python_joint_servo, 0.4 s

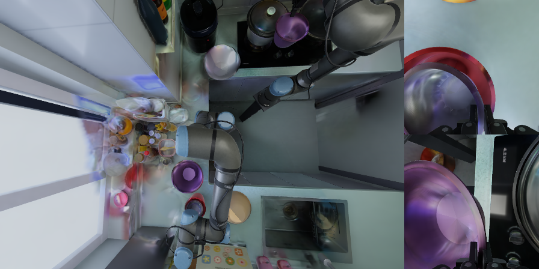R joints -108 -88 -88 -119 98 -80, 308 -413 331, -34 28 -90, 78 -45 -43, 8. L joints 51 -113 -84 -67 89 -93, -438 737 186, -10 7 -99, -80 58 12, 10. Camera -84 366 1000, 11 4 -99, -52 -85 -9
right.servo_j([-1.891, -1.540, -1.538, -2.080, 1.708, -1.394])
right.gripper.move(0.008)
left.servo_j([0.896, -1.977, -1.466, -1.162, 1.552, -1.623])
left.gripper.move(0.010)

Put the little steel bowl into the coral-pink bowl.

right.gripper.move(0.000)
left.servo_j([0.895, -2.026, -1.553, -1.025, 1.553, -1.622])
left.gripper.move(0.000)
